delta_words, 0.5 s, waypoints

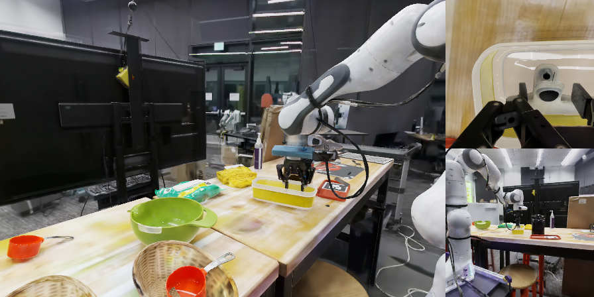R 271 316 845, 1 100 -3, -86 3 51, 54. Camera 361, 0 18 98, 100 -1 0

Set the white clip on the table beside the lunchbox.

R down 27 away 1 tipaway 2 close 1
